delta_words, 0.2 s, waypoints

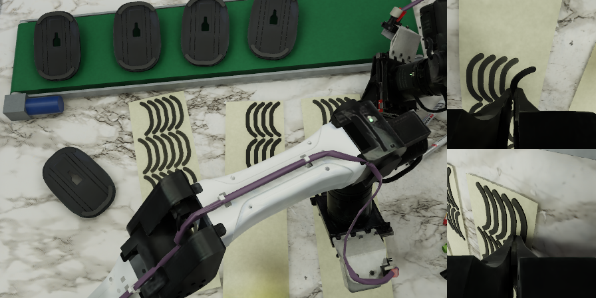R 150 837 403, -66 72 21, 75 66 10, 0. L 107 807 190, 8 88 -46, -98 -1 -19, 5. Camera 852, -9 92 38, 100 9 0

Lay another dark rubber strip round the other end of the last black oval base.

R right 3 up 3 near 2 tipnear 2 cw 1 tipright 2 L left 6 up 15 near 2 tipaway 1 ccw 5 tipleft 4 close 5
